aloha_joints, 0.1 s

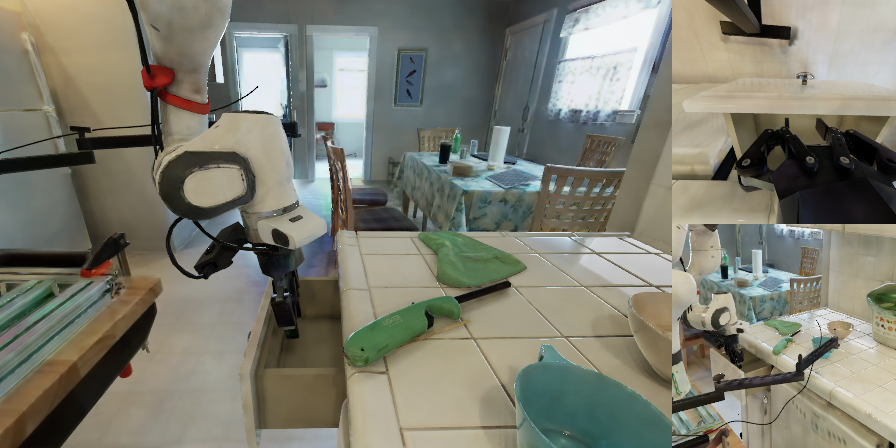R joints 42 38 -4 -146 10 191 27, 362 231 -96, 14 0 -99, -3 100 0, 52. Camera 424 -229 263, 2 93 -36, 100 -1 1
[0.742, 0.668, -0.078, -2.546, 0.177, 3.339, 0.479, 0.59]

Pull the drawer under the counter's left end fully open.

[0.729, 0.641, -0.046, -2.586, 0.181, 3.318, 0.486, 0.58]
